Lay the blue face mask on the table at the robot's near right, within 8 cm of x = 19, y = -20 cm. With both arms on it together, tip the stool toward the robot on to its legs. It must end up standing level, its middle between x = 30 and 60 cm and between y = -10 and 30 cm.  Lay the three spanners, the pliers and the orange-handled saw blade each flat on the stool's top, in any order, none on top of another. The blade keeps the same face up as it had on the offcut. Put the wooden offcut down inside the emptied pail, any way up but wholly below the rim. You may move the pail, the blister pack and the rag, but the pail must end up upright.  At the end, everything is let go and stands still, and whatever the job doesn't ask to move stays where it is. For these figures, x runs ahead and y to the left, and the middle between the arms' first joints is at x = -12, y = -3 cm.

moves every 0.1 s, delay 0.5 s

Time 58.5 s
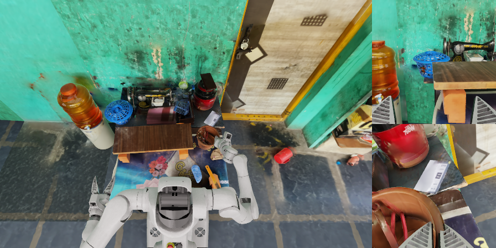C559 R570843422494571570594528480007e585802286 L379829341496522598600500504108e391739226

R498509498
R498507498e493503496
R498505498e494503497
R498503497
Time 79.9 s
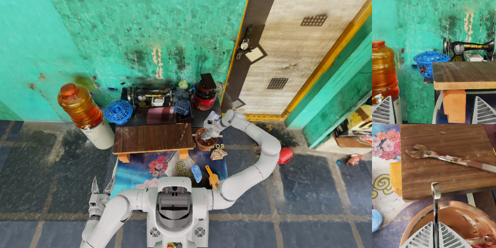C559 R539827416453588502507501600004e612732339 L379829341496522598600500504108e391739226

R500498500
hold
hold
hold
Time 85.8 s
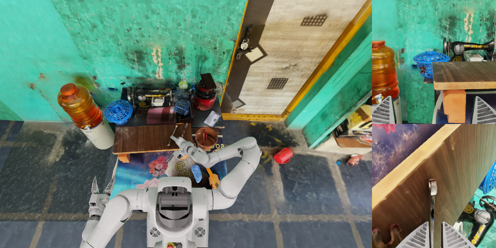C559 R484839418449557565439423519016e599750349 L379829341496522598600500504108e391739226

R527475473499499498500
R533474487498497493500
R535480506498494488500
R525484511500495491500
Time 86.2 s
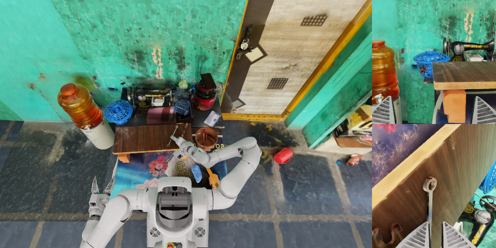C559 R484839418449557565439423519016e600749348 L379829341496522598600500504108e391739226

R525486513499495490500
R532493512497492486500
R523491513499495491500e506480492
R524490514499495490505e504484493
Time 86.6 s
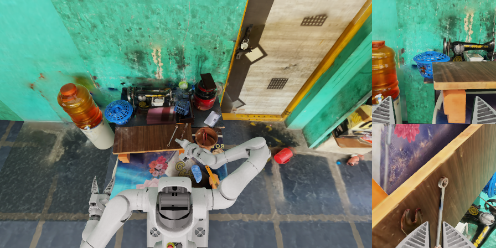C559 R495835410451563560432429519016e608739343 L379829341496522598600500504108e391739226

R530493512497493486505
R522491513499495491500
R522492511498494491500
R531495509496492486500
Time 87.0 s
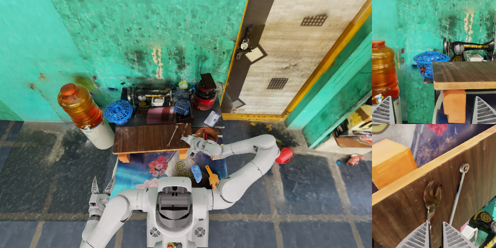C559 R507831414457573553420442515016e611725340 L379829341496522598600500504108e391739226

R524494510498495489500
R524494510498495490505
R531496509496493486505
R524496509498494489500
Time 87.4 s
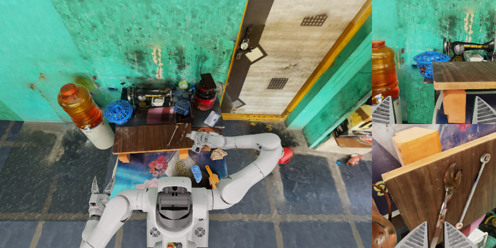C559 R517830416464581546411456509020e612718339 L379829341496522598600500504108e391739226

R520495508498494491500e493493506
R523495508498494490500e492493507
R523495509498495490500
R513496506499497493500
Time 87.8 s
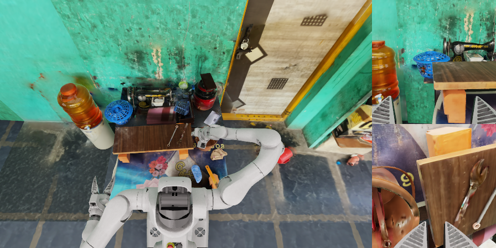C559 R529829420476589539404473502024e609711341 L379829341496522598600500504108e391739226

R510496506499497495500
R510496505499497495500
R509496506499497495500
R507496505499497495500
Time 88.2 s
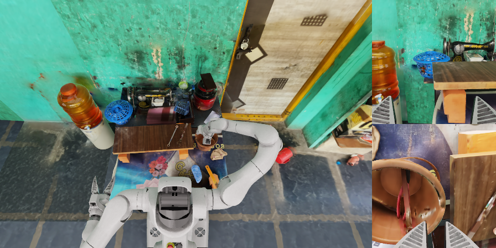C559 R537828422485593534401485496024e606707343 L379829341496522598600500504108e391739226

R506496504500498496500
R505497503500498497500e499501502
R504497503
R505499503499499498500
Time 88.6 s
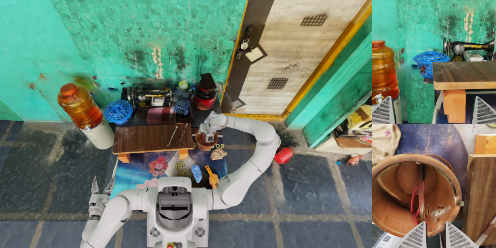C559 R542827423490594532401491493024e603705345 L379829341496522598600500504108e391739226

R505499503499499497500
R503499503
hold
hold
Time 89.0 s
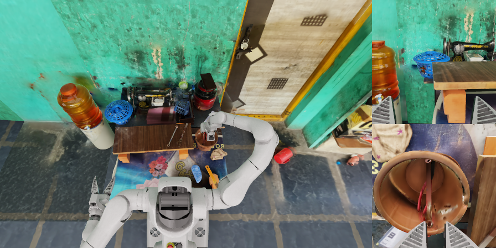C559 R544826424493595531401496490024e601704347 L379829341496522598600500504108e391739226

hold
hold
hold
hold
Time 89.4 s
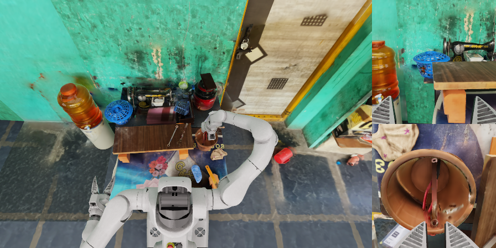C559 R546826425496595530401499489024e601704347 L379829341496522598600500504108e391739226

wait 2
R501515501
R501530501500499500500
R501538501
R501526500
R502527501
R501533506
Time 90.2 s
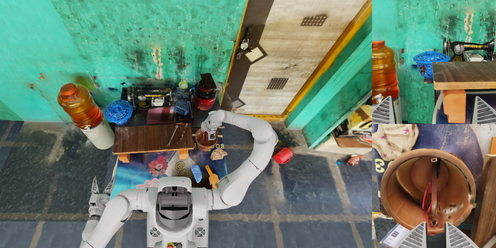C559 R546828425496595530401499489024e600705348 L379829341496522598600500504108e391739226

R501525503
R500520503e498517505
R499521507e497519506
R501522505
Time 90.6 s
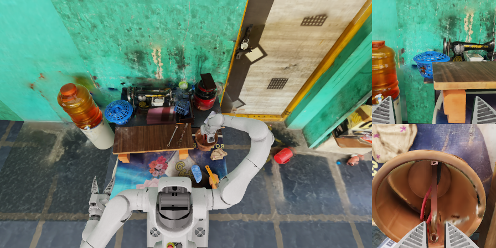C559 R546838426495595530401499488024e599710351 L379829341496522598600500504108e391739226

R499518504
R498509504
R499503502
R499500502501500500476
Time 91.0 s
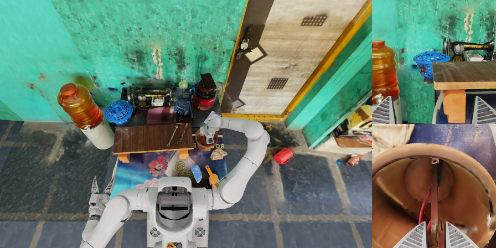C559 R546848428495595530401499488024e597717354 L379829341496522598600500504108e391739226

R499499502501500500476
R499500501501500500490
R499500501501500500490
R499500501500500500490
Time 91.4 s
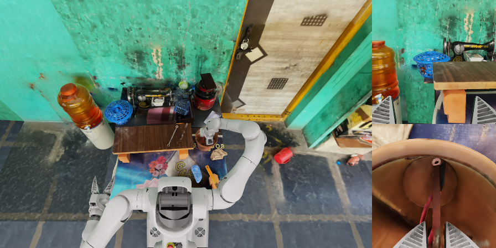C559 R546853429496596529401499488024e596721355 L379829341496522598600500504108e391739226

R500491500
R500482500
R500468502
R500460503
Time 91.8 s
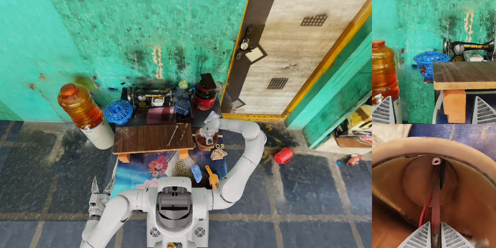C559 R546853429496595530401499488011e596721355 L379829341496522598600500504108e391739226

R499455505
R499453506
R500452506e506485491
R500452505e506487491
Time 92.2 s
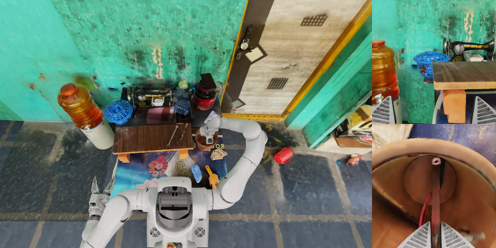C559 R546847429496595529401499488011e597717354 L379829341496522598600500504108e391739226

R502455504
R502454505
R501470505
R501488503
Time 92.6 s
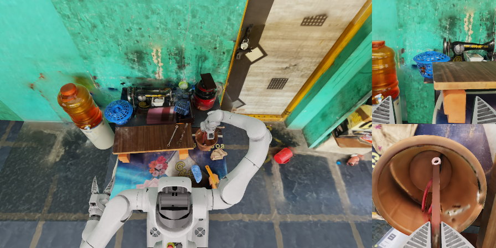C559 R545829431496595530401500487011e598709351 L379829341496522598600500504108e391739226

R501498500
hold
hold
hold
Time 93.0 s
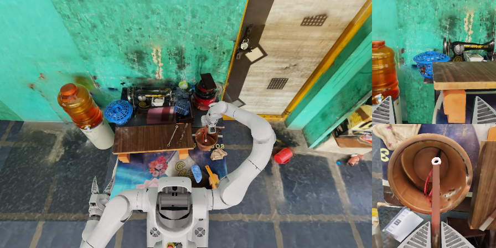C559 R546815432496595529401499488011e599705349 L379829341496522598600500504108e391739226

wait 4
R488501500497507503490
R475503501494514505490
R470505505494516505490
R470507504494516505490
R470506504493516506490
R471506504493516506490
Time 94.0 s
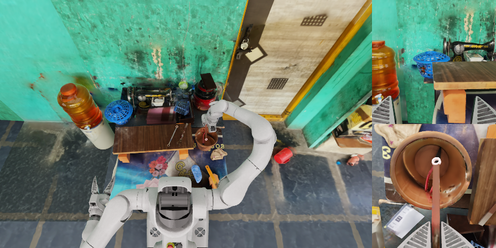C559 R544813431495596528400497492011e597704350 L379829341496522598600500504108e391739226

R471507503494516505490
R471508502494516505490e485519513
R470507503493516506490e485521512
R472511502492517506490
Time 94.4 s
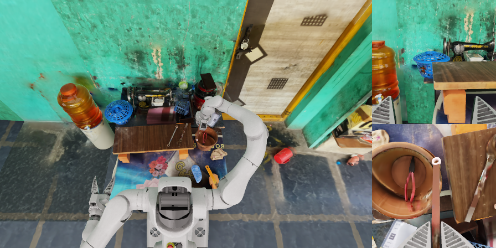C559 R532814432492598519402489516011e590706356 L379829341496522598600500504108e391739226

R471510502493517505490
R470509502493517505490
R471510502493517506490
R471511502493517506490
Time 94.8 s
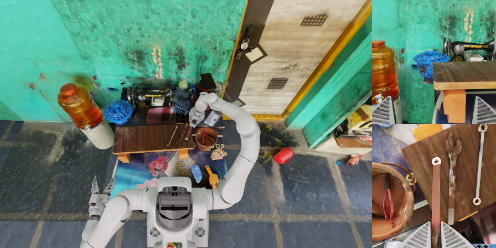C559 R519815433487598512410483540011e583711361 L379829341496522598600500504108e391739226

R471511501493517505490
R470511501492517505490
R470512501492516506490
R471513501493516506490
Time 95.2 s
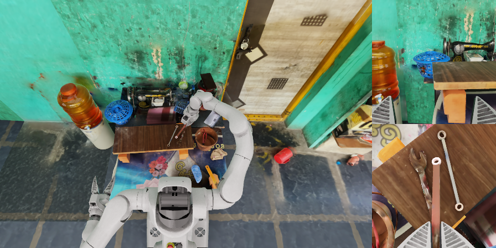C559 R507818434480598506424481562011e576717365 L379829341496522598600500504108e391739226

R471513500493517505490
R470512501493517506490
R470512502493517506490
R471512502492517505490
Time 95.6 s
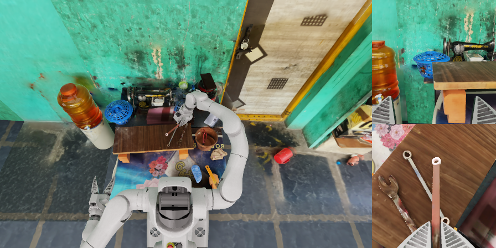C559 R496820435474596502441482578011e570722367 L379829341496522598600500504108e391739226

R470512501492517505490
R469513500493517506490
R470515500493517506490
R473516500493516505490
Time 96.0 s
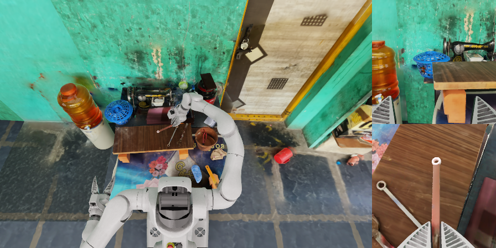C559 R484823435465594499462487592011e564729369 L379829341496522598600500504108e391739226

R483513499495510503490
R493516498497504501490
R496519500
R495519498499502500490
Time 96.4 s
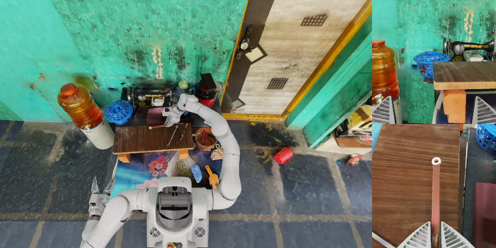C559 R470827436455589499490496599011e556736369 L379829341496522598600500504108e391739226

R497514498
R499511499
R500510500
R499510500
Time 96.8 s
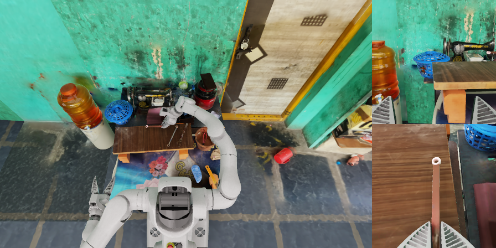C559 R465833437453588500499500600011e551741368 L379829341496522598600500504108e391739226

R500509500
R500509499
R501509500
R501509500
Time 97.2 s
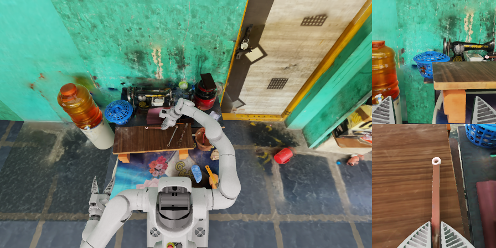C559 R464836436453588499500501600011e550744367 L379829341496522598600500504108e391739226

R501508500
R502506500
R502505500
R502504500e500506499
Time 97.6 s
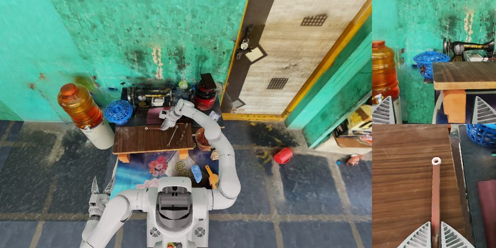C559 R464839436452588499501501600011e549746367 L379829341496522598600500504108e391739226

R502504500
R502505498
R501502499
hold
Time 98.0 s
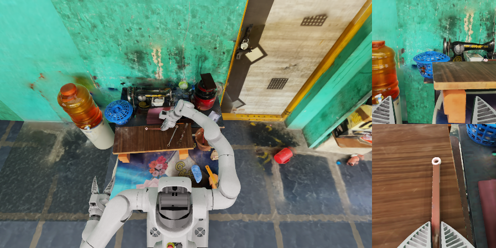C559 R464840436452588499501501600011e548747367 L379829341496522598600500504108e391739226

hold
R500500501500500500520
R500500501500500501520
R500499501500500501516
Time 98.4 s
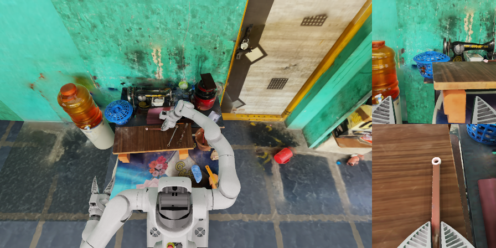C559 R464841436453588500500501600011e548748366 L379829341496522598600500504108e391739226

hold
hold
hold
hold
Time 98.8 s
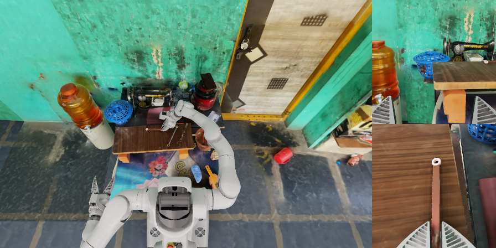C559 R464841436453588499501501600027e548748366 L379829341496522598600500504108e391739226

R502478500501499499500
R505456500501498499500
R519461502503492497500
R533479500505487494500
R524493501504491496500
R523495501504491496500
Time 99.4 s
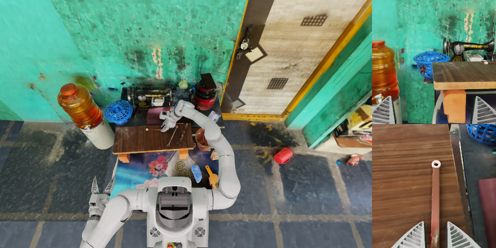C559 R464840436452588499500501600028e549747367 L379829341496522598600500504108e391739226

R533499498505486494500
R538497497506484494505
R539497498506484494505
R539497498506484493505
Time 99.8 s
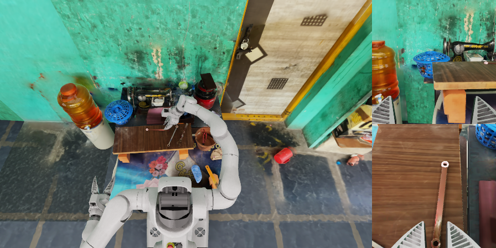C559 R472828435457590497487497599028e557738369 L379829341496522598600500504108e391739226

R538497498506484493500
R538497497506483493500e520491496
R538497497505484494500
R536497496505484494500
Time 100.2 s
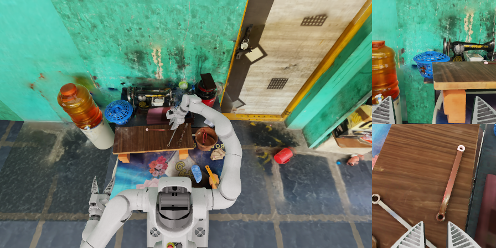C559 R486829433466594496465491593032e564734368 L379829341496522598600500504108e391739226

R539497497506484493500
R538496497506484494505
R537496498506484494506
R537497497505484494505
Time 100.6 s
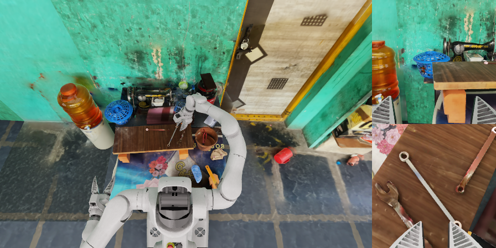C559 R501828432476597497443488581034e572730367 L379829341496522598600500504108e391739226

R537497497505484494500
R537497498506484494500e518482490
R536497497506484494500e519482489
R521495499504491497500
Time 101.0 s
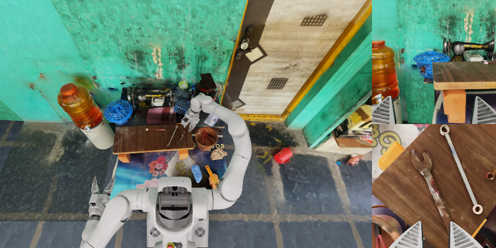C559 R517828430486599501424489564038e579725365 L379829341496522598600500504108e391739226

R518496498503492497500
R523498498503490496500
R523498498503491496500
R514498499502495498500
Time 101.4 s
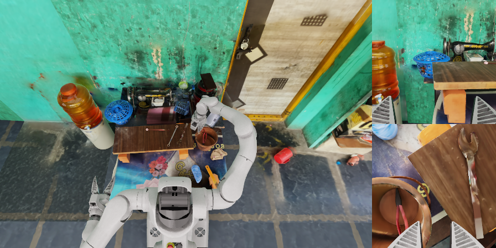C559 R532828429495600506410493543040e586720361 L379829341496522598600500504108e391739226

R510499498502496499506
R513499499502495498506
R513499498501495498500
R510499499501496498500
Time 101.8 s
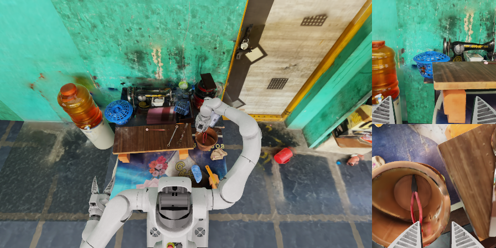C559 R539827429498600510406495533040e590718359 L379829341496522598600500504108e391739226

R508500499501497499500
R507500499501497499500
R507500498
R506500498501498499500
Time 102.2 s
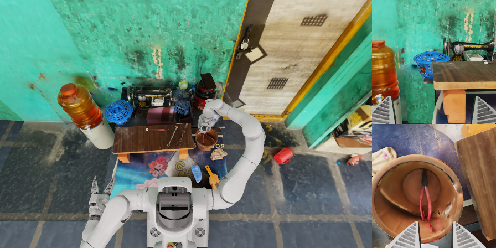C559 R543827428500599513403497526045e593716357 L379829341496522598600500504108e391739226

R507500499
R506499499500498500500
R504499500
R503500501
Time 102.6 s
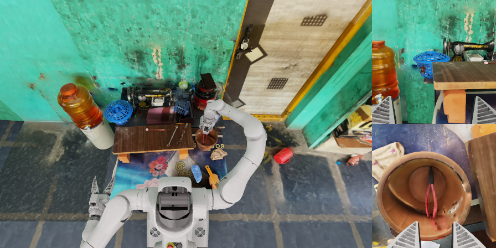C559 R546827428502599514402499521045e595715356 L379829341496522598600500504108e391739226

R502500501
hold
hold
hold
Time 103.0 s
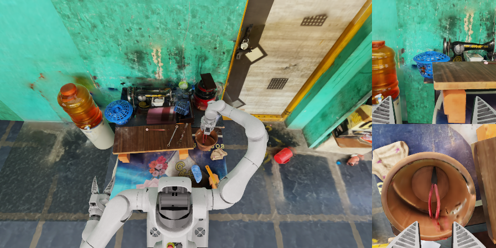C559 R548827427502599515402499518045e595715355 L379829341496522598600500504108e391739226

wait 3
R500515499
R500530497
R500538495
R498539494
R498540494
R500538495
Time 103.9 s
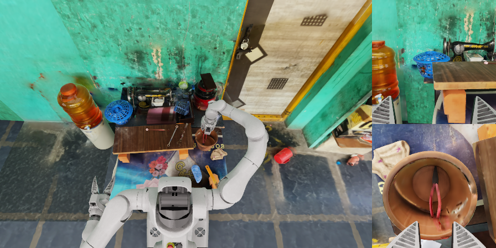C559 R548828428501599515402499518045e595716355 L379829341496522598600500504108e391739226

R500536497e497526503
R500536500e496527503
R500532500
R499527501
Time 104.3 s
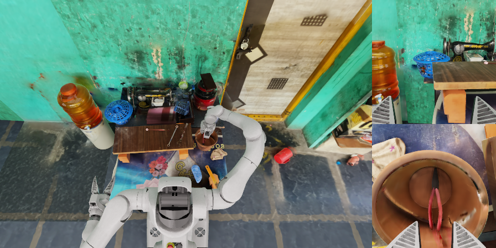C559 R548842427501599515402499518045e595723356 L379829341496522598600500504108e391739226

R498520502
R498516502
R498509501
R497504500
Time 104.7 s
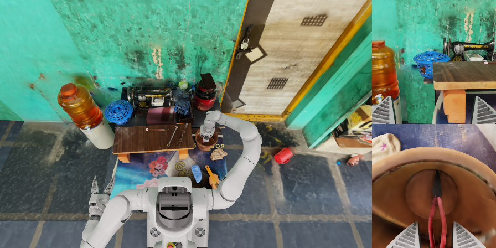C559 R549856427502599515402499518045e593731357 L379829341496522598600500504108e391739226

R497501501501500500460
R497500501501500500460
R498500500500500500472
R498500500500500500472
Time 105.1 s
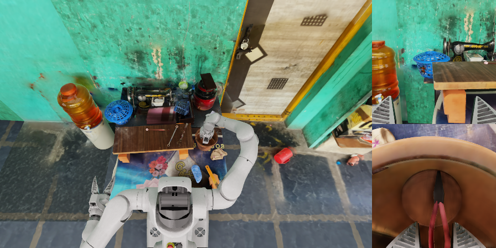C559 R549862427502599514402499518045e591735358 L379829341496522598600500504108e391739226

R498500500500500500472
R498491500
R499482500
R499467502
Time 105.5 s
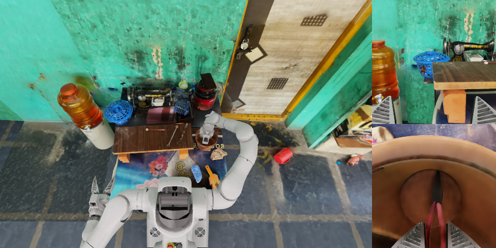C559 R549862428502599515402500518029e591735358 L379829341496522598600500504108e391739226

R500458504
R500453507e508484495
R500452507e508485495
R502454504
R501453504
